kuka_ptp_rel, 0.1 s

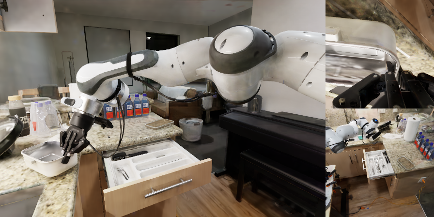R joints 11 64 41 -55 -4 118 -95, 619 529 60, -22 49 -85, -80 -58 -13, 5. Camera 30 451 344, 87 -44 -22, -46 -89 -2

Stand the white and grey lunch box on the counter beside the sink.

PTP_REL {A1 0.00, A2 0.01, A3 -0.07, A4 -0.11, A5 0.03, A6 0.01, A7 0.01}
GRIP(0.5)
